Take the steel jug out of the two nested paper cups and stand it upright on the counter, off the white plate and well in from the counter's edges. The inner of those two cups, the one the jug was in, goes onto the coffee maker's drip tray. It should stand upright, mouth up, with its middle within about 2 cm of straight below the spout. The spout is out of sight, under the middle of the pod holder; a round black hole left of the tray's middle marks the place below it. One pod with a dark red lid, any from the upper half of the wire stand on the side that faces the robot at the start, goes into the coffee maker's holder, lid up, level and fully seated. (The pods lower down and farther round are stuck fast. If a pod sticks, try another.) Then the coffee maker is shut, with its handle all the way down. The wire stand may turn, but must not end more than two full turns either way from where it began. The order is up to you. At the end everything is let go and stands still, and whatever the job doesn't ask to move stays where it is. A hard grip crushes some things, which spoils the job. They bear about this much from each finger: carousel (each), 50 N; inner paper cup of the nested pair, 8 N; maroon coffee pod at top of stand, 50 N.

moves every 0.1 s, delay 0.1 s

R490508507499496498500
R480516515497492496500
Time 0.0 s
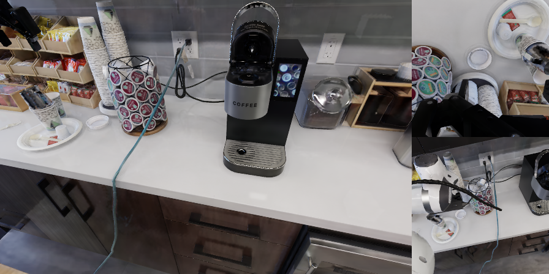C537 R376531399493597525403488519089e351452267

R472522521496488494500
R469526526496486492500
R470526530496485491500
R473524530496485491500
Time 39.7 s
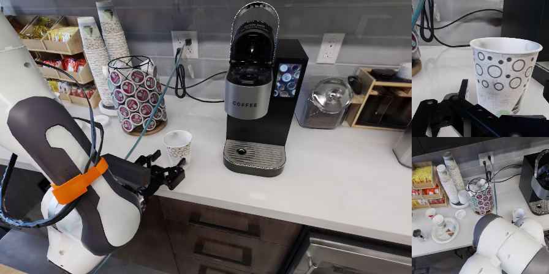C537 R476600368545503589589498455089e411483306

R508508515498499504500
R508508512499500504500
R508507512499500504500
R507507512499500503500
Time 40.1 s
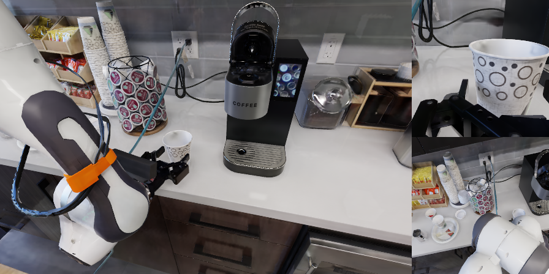C537 R478601372544503590590498456089e411484307

R506507512498499503500
R505507512498499504500
R506507512498499504500
R505507510499500504500
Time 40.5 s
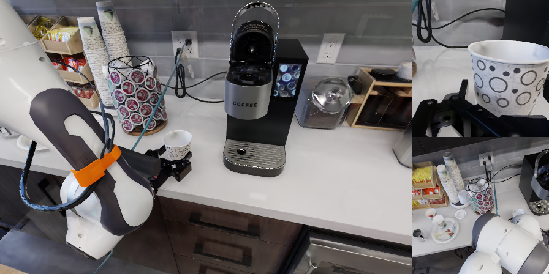C537 R479601375544503590590498456089e412485308

R503507508499500503500
R502507505499500503500
R501507503498500503500
R501507503498500503500
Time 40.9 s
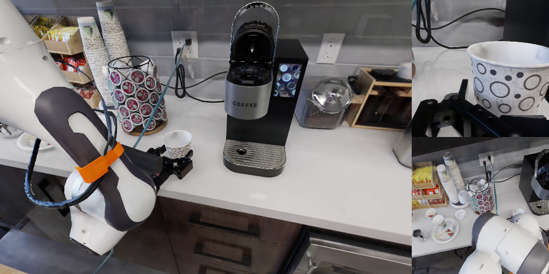C537 R480601376544503590590498456089e412485309

R501506503498500503500
R500505503499499503500
R500503502
R501502500
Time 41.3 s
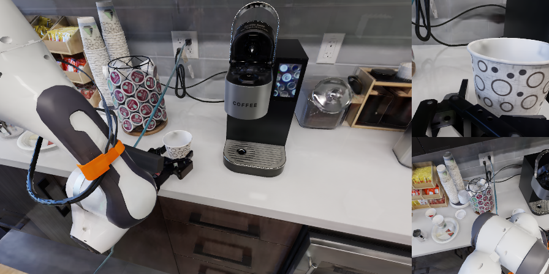C537 R480602377544505590590500456089e411485309

R501501499
R500501498
hold
hold
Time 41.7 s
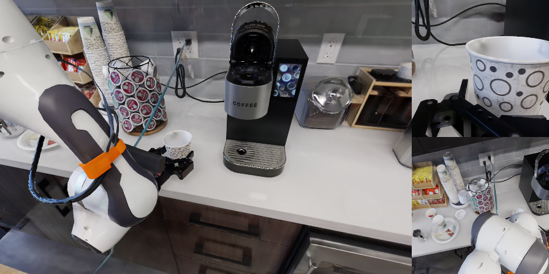C537 R480603377544505590590500456089e411486310

hold
hold
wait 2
R499499500500500500488
R499499500500500500488
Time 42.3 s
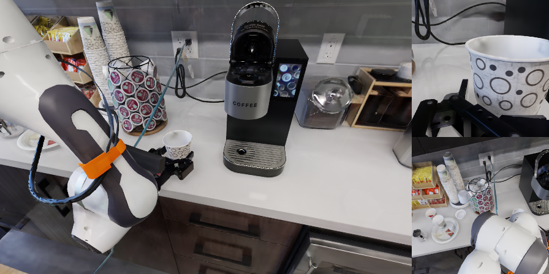C537 R480603377544506590590500456087e411486310

R499499500500500500491
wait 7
R499495500
R499491500
R499488499
R499484499
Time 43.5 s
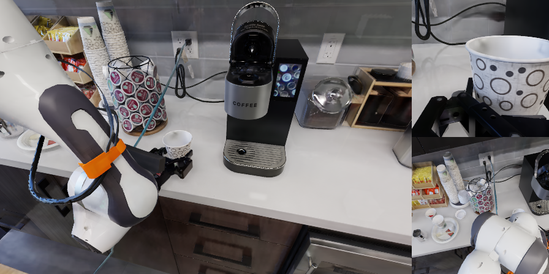C537 R480603377544505590590500456076e411485310

R499473499
R498464498
R497455498
R496449498
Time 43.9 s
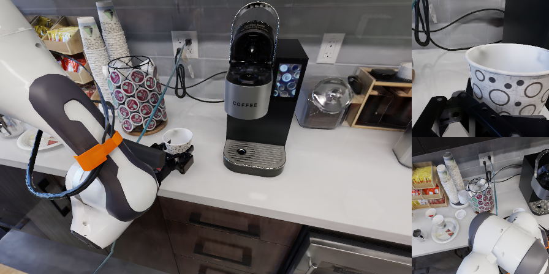C537 R481597378544504590590500456076e409482308

R494460497
R493473496
R493487496
R494496496
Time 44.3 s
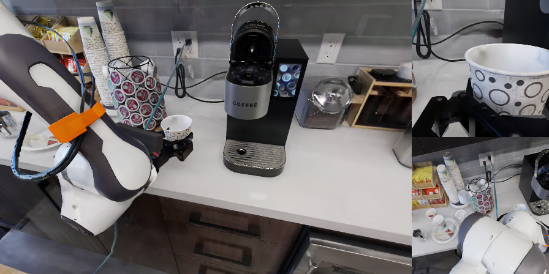C537 R482586378544504590590500456076e403475306

R495499497
R496499497
R498498498
R499496499
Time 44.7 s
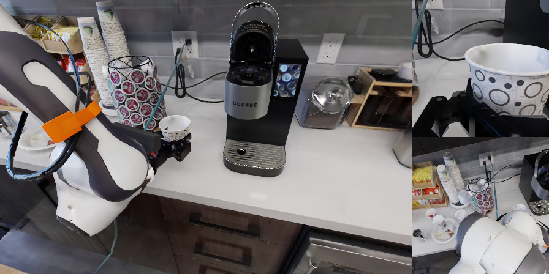C537 R480586377544505590590501456076e402474305

R499496500
R500497500
hold
hold
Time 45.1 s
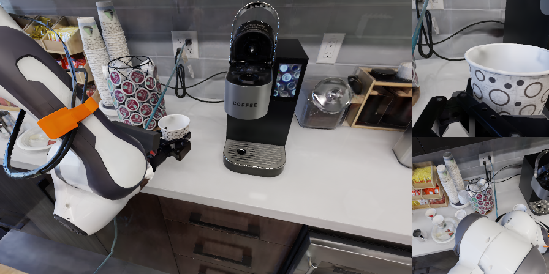C537 R480585377544506590590500456076e401473305

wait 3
R515501502
R530501503
R544501504
R539504505
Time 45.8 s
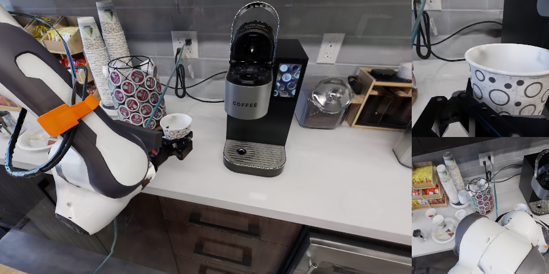C537 R483584377544506589590501455076e401473305

R543508506
R546512507
R552513507
R543513506
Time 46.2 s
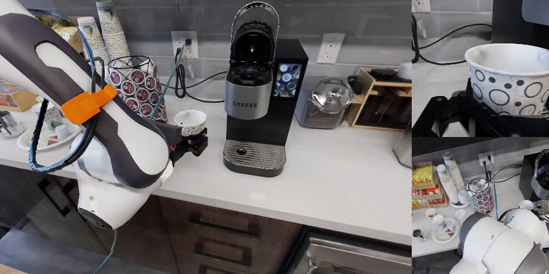C537 R494582378545506589589500455076e404476305

R545513506
R547513506
R554512506
R543512505
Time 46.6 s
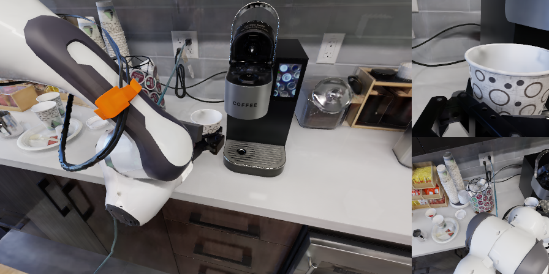C537 R505583379545506589589500455076e408480307

R545513505
R544514505
R545513505
R543513505
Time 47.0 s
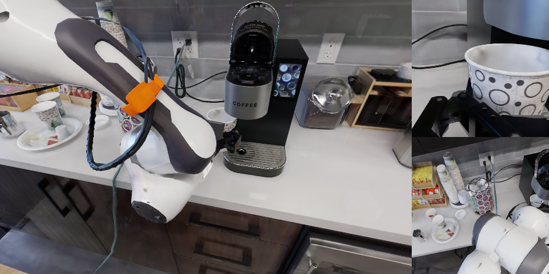C537 R516582380545506589589500455077e412485308

R532513505
R526518504
R522521504
R520522503
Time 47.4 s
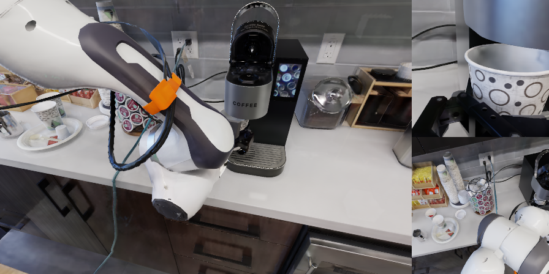C537 R524583381545506589589500455077e415490309

R519521503
R517519502
R515517502
R511518501
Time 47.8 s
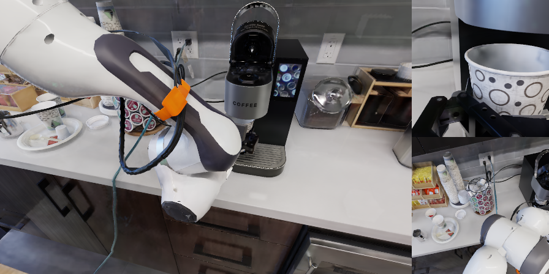C537 R528586382544506589590500455077e417494310

R509519501
R507521501
R506519501
R506516500
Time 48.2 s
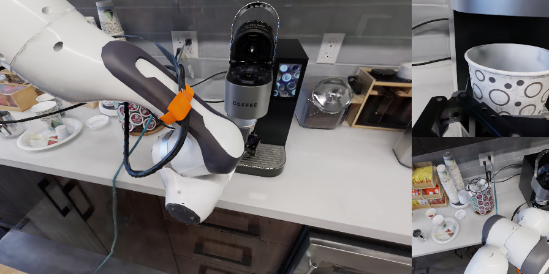C537 R529588382544507589590500456077e419496310

R506512500
R506510500
R505510500
R505510500
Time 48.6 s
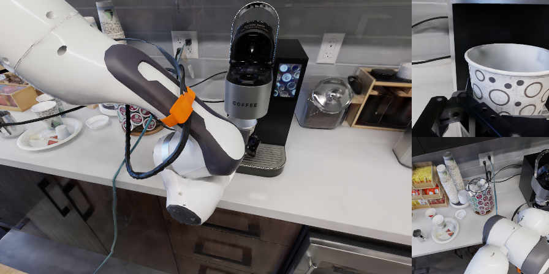C537 R529589382544507589590500456077e419497310

R504510501
R502507502
R501503502
R500499502
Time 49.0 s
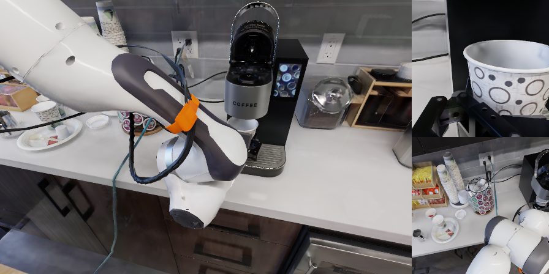C537 R530592382545507589589500455077e420500310

R499497501
R498496500
R498497500
R498498500
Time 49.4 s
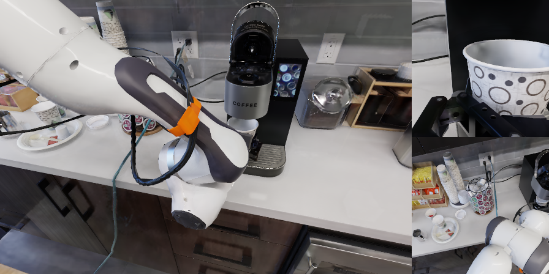C537 R531592382544506590590501456077e421501310

R498499499
R498499499
R498499499
R498499499
R498499499
R498499499500500500512
R498499499500500500512
R498499499500500500509
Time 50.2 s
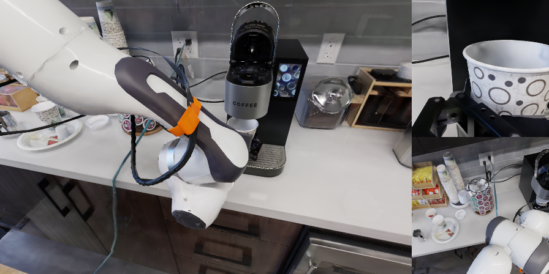C537 R531592382544505590590501456084e421501310

R498499499
R498499499
R499499499
hold
hold
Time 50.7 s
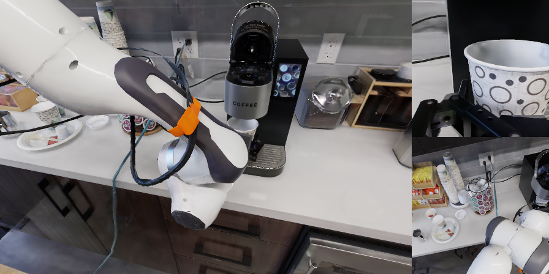C537 R530592382544505590590501456089e421501309

hold
hold
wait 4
R494502490
R489503480
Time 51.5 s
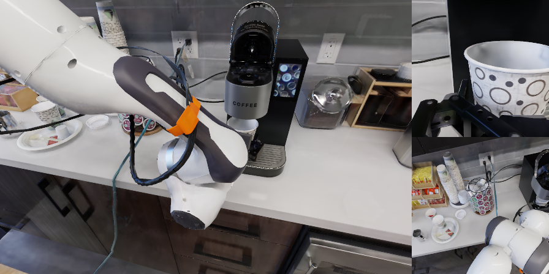C537 R530591382544505590590501456089e421500309

R483502467
R479500458
R479498458
R472494462
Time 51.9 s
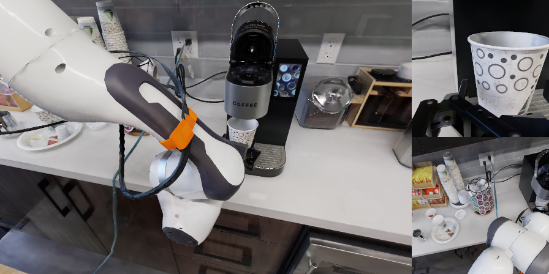C537 R526593374544505590590501456089e421497306

R465491468
R462489474
R458485482
R455482487
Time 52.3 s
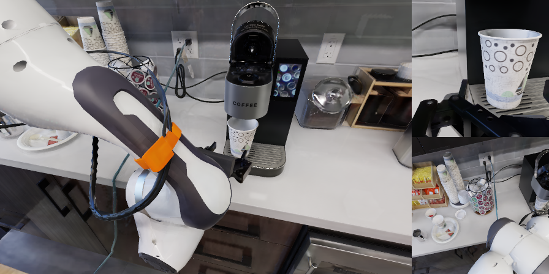C537 R517592364543505590590501456089e418491302

R453480490
R466484493
R465484497
R463483501
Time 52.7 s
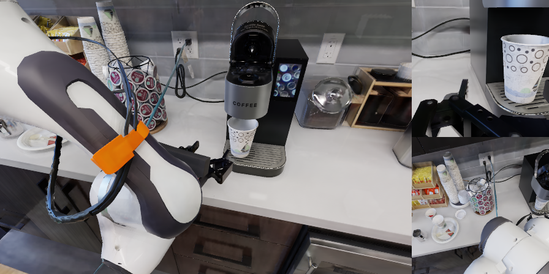C537 R505588361543505590590501456089e413482300

R458482504500500499500
R469485504
R470483507
R471482511501501499500
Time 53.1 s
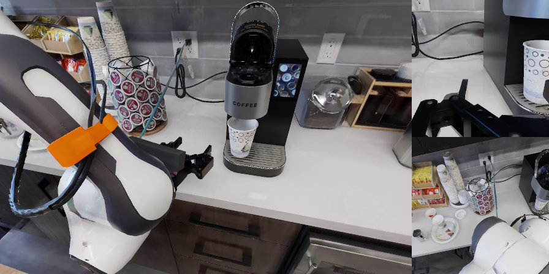C537 R493585362542505591591501458089e407476299

R467480515502501498500
R478484511502502499500
R480483513502503499500
R481482516503503498500
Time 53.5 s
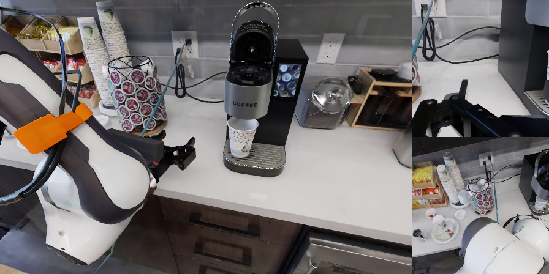C537 R482581367539503592592501461089e402471298

R477480521503503498500
R485484517503503498500
R484484518503503499500
R483482519503504498500
